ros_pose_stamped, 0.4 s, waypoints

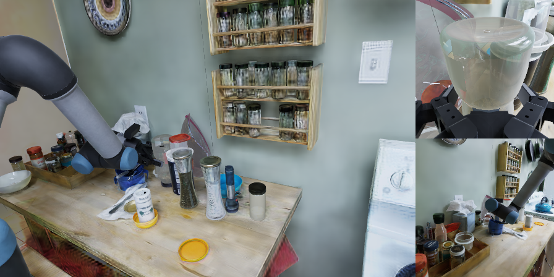R 583 71 109, 40 -83 -39, -90 -43 0, 85. Camera -73 -595 524, 77 54 -36, 54 -84 -9
pose: {position: {x: 0.5832, y: 0.0710, z: 0.1089}, orientation: {x: 0.706, y: -0.445, z: 0.467, w: 0.291}}
gripper: {position: 0.0845}

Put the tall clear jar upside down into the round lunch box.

pose: {position: {x: 0.5853, y: 0.0665, z: 0.1063}, orientation: {x: 0.707, y: -0.445, z: 0.465, w: 0.293}}
gripper: {position: 0.0434}
